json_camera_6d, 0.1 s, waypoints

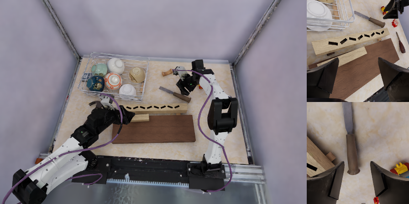R 194 -79 1047, -42 12 90, 57 -74 36, 57. L -143 55 877, 54 -49 68, 81 7 -58, 88. Camera 987, 0 -46 -89
{"right": {"position": [0.194, -0.079, 1.047], "rotation": [-0.712, -0.659, -0.241, 0.566, -0.742, 0.359], "gripper": 0.057}, "left": {"position": [-0.143, 0.055, 0.877], "rotation": [-0.238, -0.866, -0.439, 0.808, 0.073, -0.584], "gripper": 0.088}}

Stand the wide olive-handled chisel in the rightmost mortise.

{"right": {"position": [0.190, -0.070, 1.043], "rotation": [-0.742, -0.628, -0.233, 0.518, -0.758, 0.396], "gripper": 0.057}, "left": {"position": [-0.143, 0.055, 0.877], "rotation": [-0.239, -0.866, -0.439, 0.808, 0.073, -0.584], "gripper": 0.088}}
